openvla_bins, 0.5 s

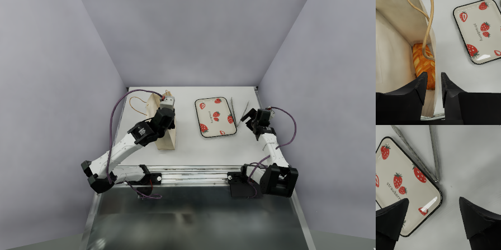R 391 -14 952, 22 -29 93, 74 67 4, 87. L -94 -34 780, 15 -48 86, 99 13 -10, 21. Camera 972, 0 -50 -86

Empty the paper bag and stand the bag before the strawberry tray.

128 128 128 128 128 128 255 126 133 137 126 125 130 59
